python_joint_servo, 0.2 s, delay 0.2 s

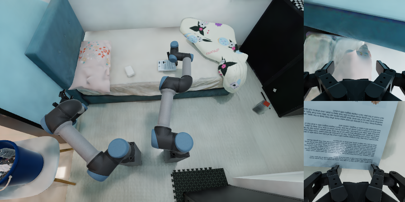R joints -194 -2 14 -109 -100 -108, 934 -346 32, 9 -19 -98, 100 6 8, 56. L joints -135 -12 74 -222 -130 -92, 593 757 97, 96 6 -26, 24 27 93, 85. Camera -149 -3 1231, 46 -3 -89, -8 -100 -1
right.servo_j([-3.392, -0.043, 0.251, -1.911, -1.741, -1.890])
right.gripper.move(0.056)
left.servo_j([-2.359, -0.215, 1.292, -3.873, -2.269, -1.607])
left.gripper.move(0.085)

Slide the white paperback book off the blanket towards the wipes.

right.servo_j([-3.389, -0.029, 0.234, -1.901, -1.743, -1.886])
